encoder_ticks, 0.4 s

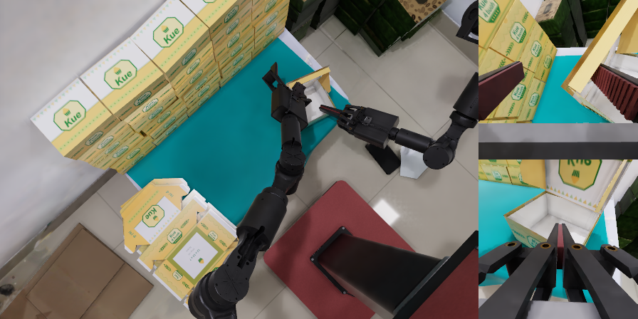R joints -63 68 -6 -94 -43 81 125, 407 -257 70, 85 23 -47, 26 -97 -1, 0. L joints 13 99 17 -44 -20 22 -58, 557 -216 169, 52 -59 -62, -85 -28 -45, 86. Camera 378 154 1204, 9 -9 -99, -70 -72 0
1333,2823,1979,978,1559,2972,3465,0,2199,3174,2247,1552,1819,2300,1385,86

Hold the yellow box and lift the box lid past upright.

1333,2823,1979,978,1559,2972,3465,0,2194,3194,2270,1610,1779,2259,1402,86
